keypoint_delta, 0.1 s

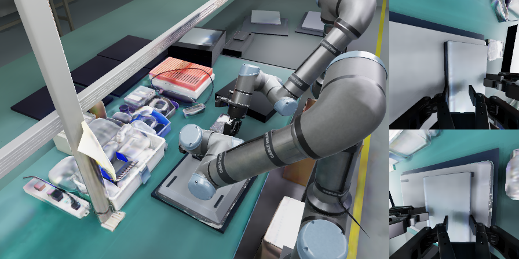R 132 859 909, -26 87 -42, 46 49 74, 49. L 77 858 815, 30 82 48, 43 -57 70, 48. Camera 936, 0 66 76, 100 1 0

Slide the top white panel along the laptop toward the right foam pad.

R495489494498496496501501502 L497489497502496504498502498
